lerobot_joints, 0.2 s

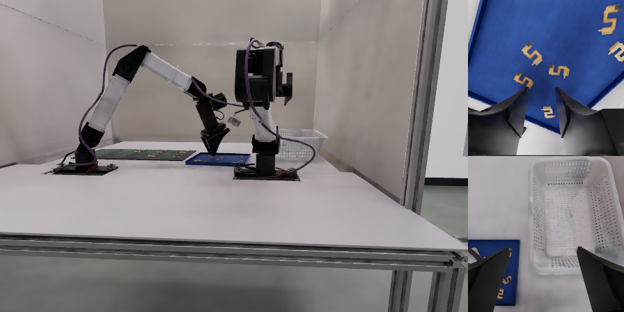R joints -11 34 47 -38 -6 -2, 233 -332 236, 90 -7 -43, -8 -100 0, 94. L joints -63 119 91 -38 -1 0, 209 -100 39, 18 -34 -92, -89 -46 -1, 39. Camera -890 -273 226, 98 8 -18, 8 -100 0
{"right_j1.pos": -10.6, "right_j2.pos": 34.1, "right_j3.pos": 47.2, "right_j4.pos": -38.2, "right_j5.pos": -5.5, "right_j6.pos": -2.2, "right_grip.pos": 100, "left_j1.pos": -63.1, "left_j2.pos": 119.2, "left_j3.pos": 90.6, "left_j4.pos": -38.2, "left_j5.pos": -0.5, "left_j6.pos": -0.1, "left_grip.pos": 42}

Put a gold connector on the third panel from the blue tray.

{"right_j1.pos": -10.6, "right_j2.pos": 34.1, "right_j3.pos": 47.2, "right_j4.pos": -38.2, "right_j5.pos": -5.5, "right_j6.pos": -2.2, "right_grip.pos": 99, "left_j1.pos": -64.7, "left_j2.pos": 121.0, "left_j3.pos": 94.7, "left_j4.pos": -39.5, "left_j5.pos": -0.1, "left_j6.pos": 0.8, "left_grip.pos": 41}
